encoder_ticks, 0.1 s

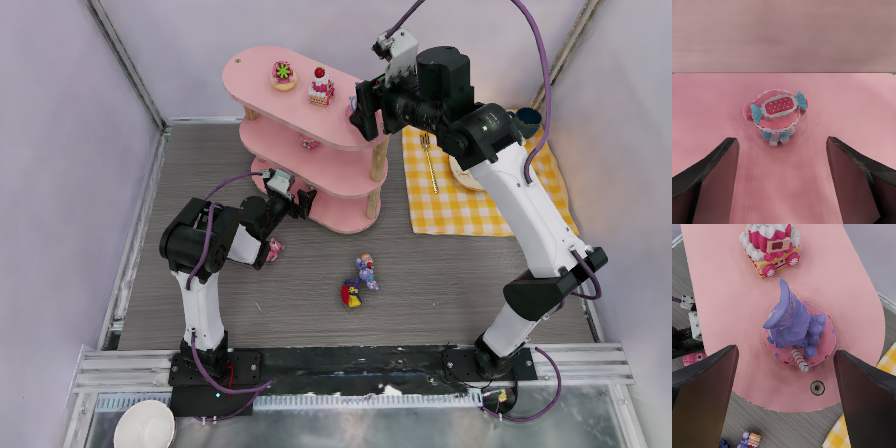R joints 33 97 122 -45 -5 -1, 380 -36 416, 73 59 -34, 63 -78 -1, 69. L joints -18 116 36 79 15 0, 440 119 84, 84 -54 -2, -54 -84 0, 65. Camera -174 26 955, 50 0 -87, -1 -100 -1
2428,3152,3435,1534,1997,2033,69,1841,3369,2462,2946,2216,2052,65

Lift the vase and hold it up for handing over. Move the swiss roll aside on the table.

2438,3047,3352,1492,2033,2045,70,1876,3247,2380,2877,2266,2072,65
